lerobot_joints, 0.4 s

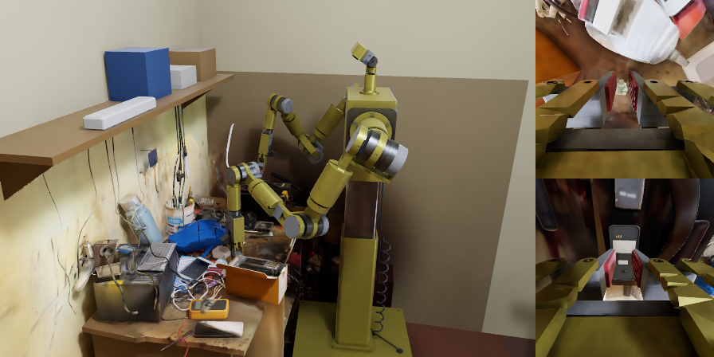R joints -56 88 -131 117 22 -132 58, 453 -305 194, 17 -1 -98, 7 100 0, 23. L joints -116 -93 132 -89 -16 110 -76, 460 262 33, 0 0 -100, 52 -86 -1, 17. Camera 126 1768 928, 13 -93 -34, -99 -14 0
{"right_j1.pos": -56.3, "right_j2.pos": 87.9, "right_j3.pos": -131.4, "right_j4.pos": 116.5, "right_j5.pos": 22.2, "right_j6.pos": -131.7, "right_j7.pos": 57.6, "right_grip.pos": 27, "left_j1.pos": -115.9, "left_j2.pos": -93.1, "left_j3.pos": 131.5, "left_j4.pos": -89.2, "left_j5.pos": -15.6, "left_j6.pos": 110.5, "left_j7.pos": -76.3, "left_grip.pos": 20}

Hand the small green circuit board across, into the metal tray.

{"right_j1.pos": -56.3, "right_j2.pos": 87.9, "right_j3.pos": -131.4, "right_j4.pos": 116.5, "right_j5.pos": 22.2, "right_j6.pos": -131.7, "right_j7.pos": 57.6, "right_grip.pos": 27, "left_j1.pos": -115.5, "left_j2.pos": -93.0, "left_j3.pos": 131.4, "left_j4.pos": -88.8, "left_j5.pos": -15.3, "left_j6.pos": 109.8, "left_j7.pos": -76.5, "left_grip.pos": 24}
